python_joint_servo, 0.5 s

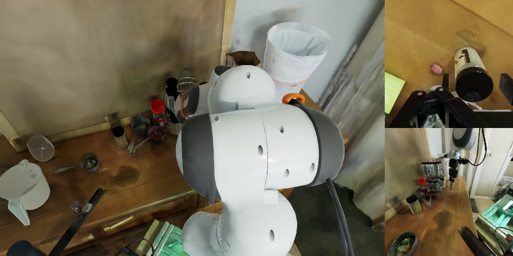R joints 2 -6 29 -147 11 146 -54, 396 239 81, 3 10 -99, -97 24 0, 66. Camera -186 25 898, 56 28 -78, 46 -89 2
arm.servo_j([0.028, -0.100, 0.498, -2.572, 0.184, 2.553, -0.942])
arm.gripper.move(0.066)

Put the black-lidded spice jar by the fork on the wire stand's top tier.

arm.servo_j([0.024, -0.100, 0.501, -2.565, 0.183, 2.545, -0.944])
